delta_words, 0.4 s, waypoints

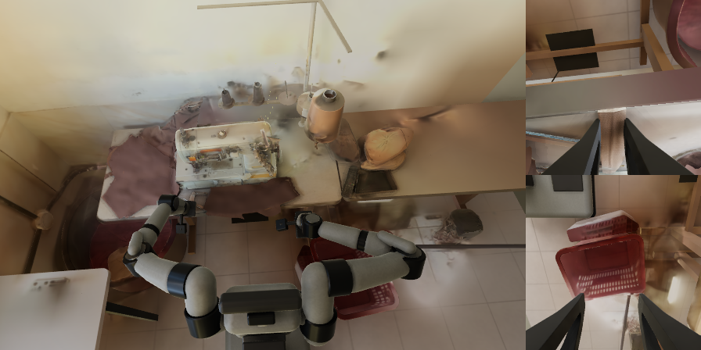R 131 1172 396, -1 100 0, -5 -1 100, 43. L -372 1291 540, 2 96 27, -100 0 6, 17. Camera 1304, -2 87 49, 100 2 0

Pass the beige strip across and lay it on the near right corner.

L right 1 up 10 near 1 tipaway 0 close 17
